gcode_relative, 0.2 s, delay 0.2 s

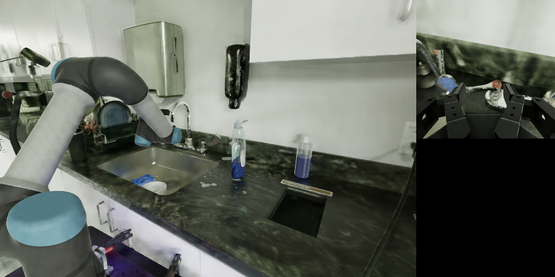R 752 405 106, 80 23 -55, 27 -96 0, 55. Camera -109 -457 410, 79 54 -28, 56 -83 -1

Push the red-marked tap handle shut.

G91 G1 X-0.5 Y9.1 Z-2.6 A0.0 B0.0 C1.9 S55.0
